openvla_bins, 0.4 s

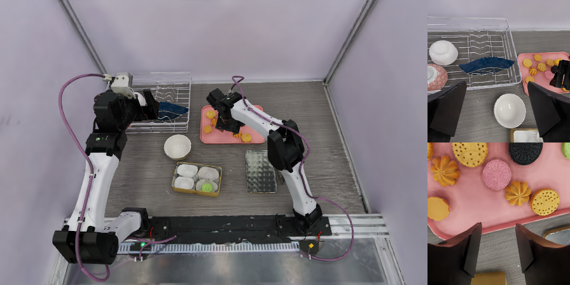R 67 -54 1042, 15 12 98, 96 21 -18, 48. L -240 -135 805, 17 -67 72, 98 3 -21, 90. Camera 944, -2 -50 -86

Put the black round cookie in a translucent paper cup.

150 113 150 132 130 129 135 128 128 128 128 128 128 255
